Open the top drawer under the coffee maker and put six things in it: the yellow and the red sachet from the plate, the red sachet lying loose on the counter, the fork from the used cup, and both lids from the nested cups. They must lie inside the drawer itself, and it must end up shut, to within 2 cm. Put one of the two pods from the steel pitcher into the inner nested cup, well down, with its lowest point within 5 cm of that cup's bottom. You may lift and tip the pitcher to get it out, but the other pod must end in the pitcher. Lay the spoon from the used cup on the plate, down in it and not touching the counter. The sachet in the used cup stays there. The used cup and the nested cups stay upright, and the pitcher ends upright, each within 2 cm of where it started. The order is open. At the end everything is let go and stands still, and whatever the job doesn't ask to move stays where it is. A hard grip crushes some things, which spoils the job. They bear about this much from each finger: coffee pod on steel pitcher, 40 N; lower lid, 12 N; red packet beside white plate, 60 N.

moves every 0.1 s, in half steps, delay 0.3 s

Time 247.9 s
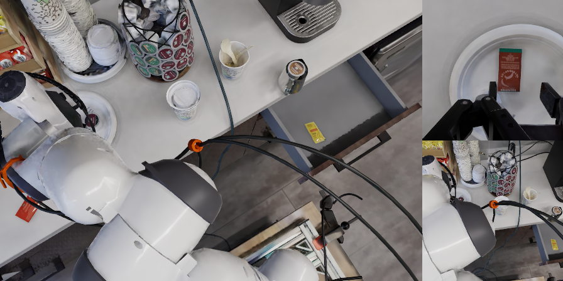C574 R397750319497600501402497518055e476625248

R506506496496508494500
R504506498498506496500
R504504500
R504504502
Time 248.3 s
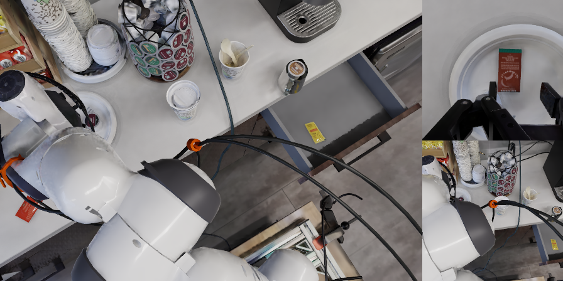C574 R397750318499600500402499519055e475626249

hold
hold
hold
hold
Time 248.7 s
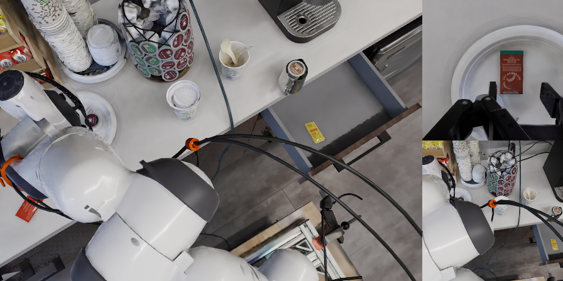C574 R398751318499600499402500521055e475627249

R500514500500496498500
R498528498500494498500
R496552498500490498500
R494566498502488500500
R492558501502490502500
R492554505502490502500
R494546508502492504500
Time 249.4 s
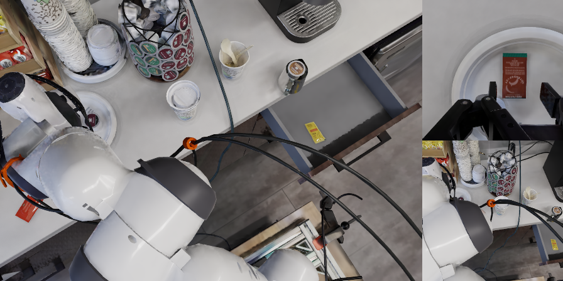C574 R398756317501600499402502520055e473628250

R493532510504492504500
R493528510504492504500
R494524508502492504500
R494516508502492504500
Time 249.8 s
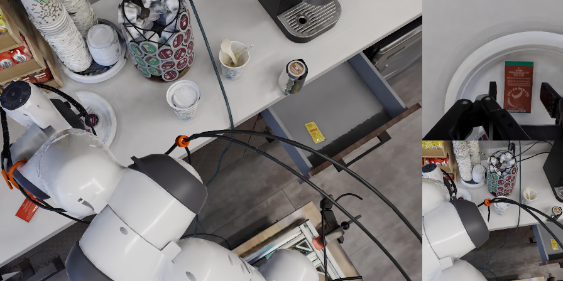C574 R398764317502600499402502519055e471632252

R494514508502492504500
R494512508502494504500
R494512506502494504500
R492512505504494504500
